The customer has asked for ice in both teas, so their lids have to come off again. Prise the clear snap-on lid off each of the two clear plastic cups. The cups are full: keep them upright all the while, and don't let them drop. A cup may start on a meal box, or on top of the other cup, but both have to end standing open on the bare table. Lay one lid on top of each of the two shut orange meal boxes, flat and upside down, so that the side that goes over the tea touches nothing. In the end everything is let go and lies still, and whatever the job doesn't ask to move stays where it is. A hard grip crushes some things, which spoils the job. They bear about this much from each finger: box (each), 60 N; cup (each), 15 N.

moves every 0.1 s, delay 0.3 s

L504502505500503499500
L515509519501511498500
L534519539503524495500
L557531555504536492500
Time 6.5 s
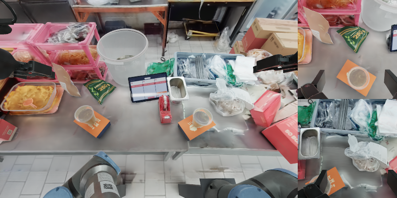C558 R599585324501586550600500499088 L414587322500588547600499501088

L582542563506545489500
L608552562508551487500
L632560551510555485500
L592540528506536490500
L602543513507536488500
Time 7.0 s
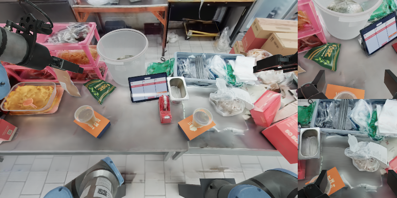C558 R599585324501586550600500499088 L442601345537582543584489447088

L621550498508540484500
L608546496507536486500
L605545479507533485500
L611548462508533483500
L600543464506529485500
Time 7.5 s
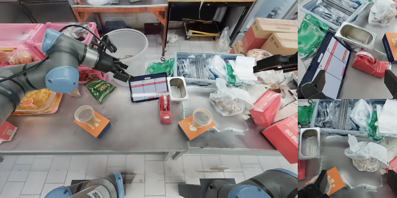C558 R599585324501586550600500499088 L496624351575565514530486406088

L586538455505524486500
L581538446504523485500
L597547427505528481500
L568535440503521485500
L540522460502512491500
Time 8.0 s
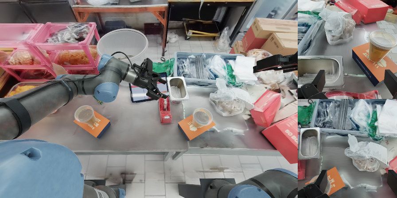C558 R599585324501586550600500499088 L538642334588546485486494401088

L517510482501505496500
L504502495
hold
hold
hold
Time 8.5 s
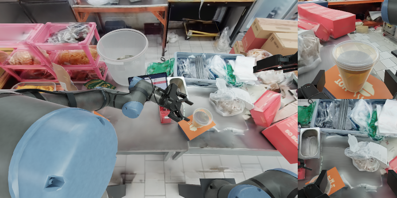C558 R599585324501586550600500499088 L556651317589534469467500406088

hold
L504504498
L508507496
L511510495
L511510495
L511510495
L511510494
L507507496
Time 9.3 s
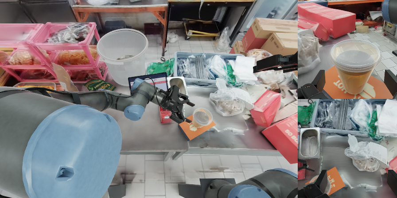C558 R599585324501586550600500499088 L559654316589534469467501405088

L506507496
L506506497
L508507496
L507506497
L507505497
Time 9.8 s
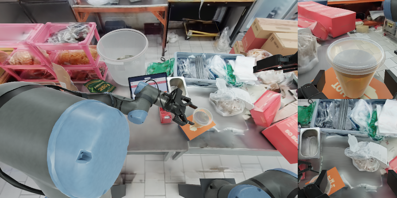C558 R599585324501586550600500499088 L563657314589534469467501405088

L507505498
L506504498
L505503498
L505503498
L505503498
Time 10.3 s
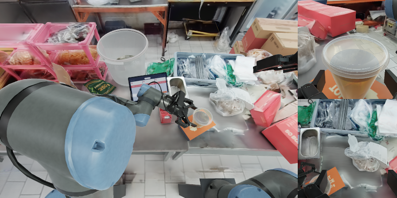C558 R599585324501586550600500499088 L566659313589534469467500405088

L505503499
L504502499
L504502499
L503502499
L503502499
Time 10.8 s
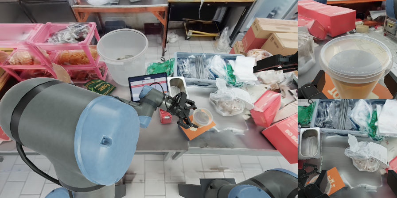C558 R599585324501586550600500499088 L568660312589534469467500405088

L502502499
L503502499
L503502499
L503502499
L502502499
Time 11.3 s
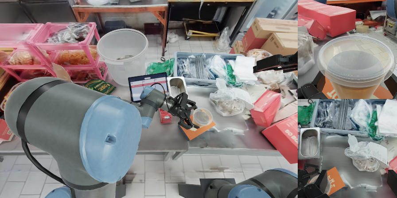C558 R599585324501586550600500499088 L569661311589534469467500405088

L502502500
L503502500
L503501500
L503501499
L503501499
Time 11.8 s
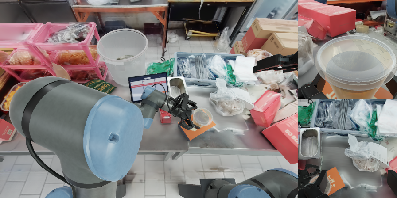C558 R599585324501586550600500499088 L570661311589534469467500405088

L502502499
hold
hold
hold
L500501500500500500487
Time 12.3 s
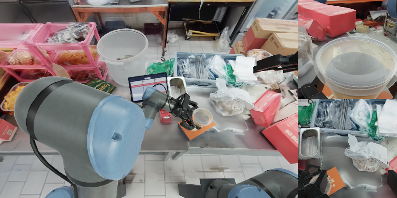C558 R599585324501586550600500499088 L571661311589534469467500406088

L500501500500500500487
L500500500500500500488
hold
hold
hold
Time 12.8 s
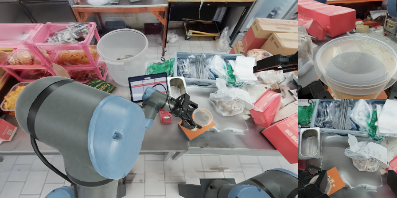C558 R599585324501586550600500499088 L571662311589534469467500405075

L500495500
L500489500
L500484500
L500483501
L500484501
L500484501
L500483501
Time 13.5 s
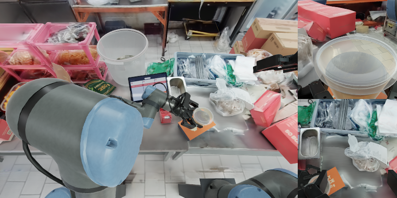C558 R599585324501586550600500499088 L571658311589534469467500405075

L501483501
L501488501
L500494501
L500498500
L500498501
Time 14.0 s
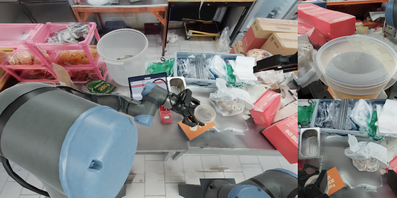C558 R599585324501586550600500499088 L571652311589534469467500405075

hold
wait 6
L498495500
L496490500
L492488500500501500500
L489490499
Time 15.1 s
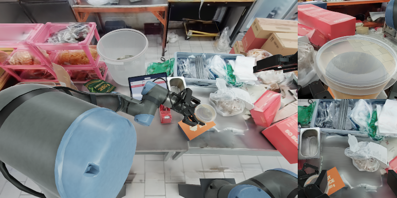C558 R599585324501586550600500499088 L571651311589534469467500406075

L487493499500502500500
L486495500500502500500
L485498500
L485498501500502500500
L485500500
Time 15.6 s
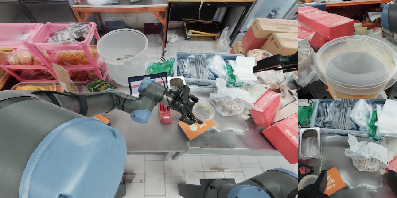C558 R599585324501586550600500499088 L566647311588534467465500406075

L485500500500503500500
L484501500
L484501500500502500500
L484501500500502501500
L485501499
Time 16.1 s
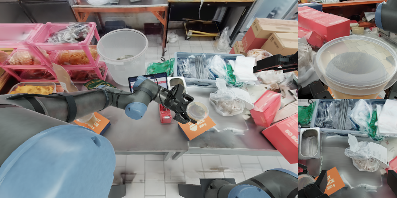C558 R599585324501586550600500499088 L559646311587534464462500407075

L485500500500502500500
L485500500
L484501500500502500500
L484500500
L484501500500503500500
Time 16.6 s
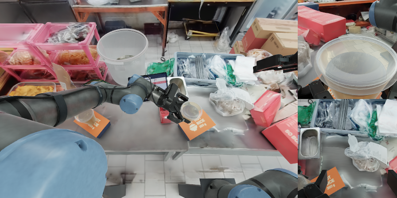C558 R599585324501586550600500499088 L552646311586534462460500408075

L485500500
L485501500500502500500
L485502500500502501500
L484501500
L485500500500502500500
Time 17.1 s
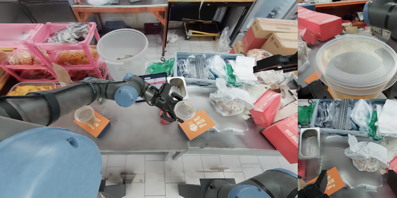C558 R599585324501586550600500499088 L546646311585534460457501410075

L484500500
L485501500500502500500
L484501500500502500500
L485501500500503500500
L484501500
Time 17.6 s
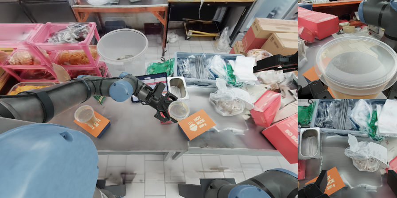C558 R599585324501586550600500499088 L538646311584534458455501411075

L485501500499502501500
L484501500499502501500
L485501500
L484501500500502500500
L485501499
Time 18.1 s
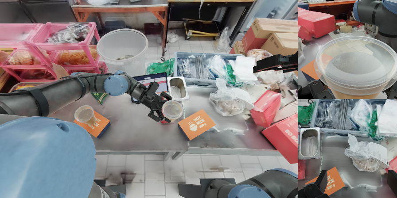C558 R599585324501586550600500499088 L532646311582534455452500412075

L484500499500502500500
L485501500500502500500
L484501500
L485501500500502500500
L484501500499502500500
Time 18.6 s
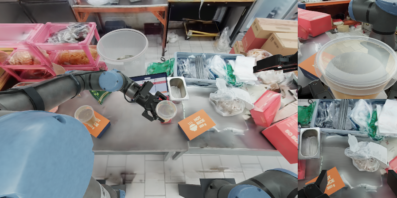C558 R599585324501586550600500499088 L524646311581534453449501414075

L485500500500503500500
L484501500
L485501500500502500500
L484502500
L485501499499503500500
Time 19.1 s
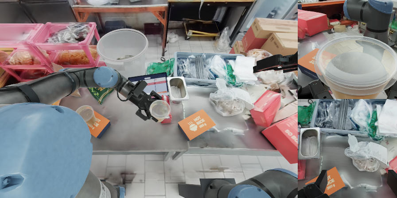C558 R599585324501586550600500499088 L518646312580534450447501415075

L484501499
L485501499
L484502500500502500500
L485501500
L484501500500503500500
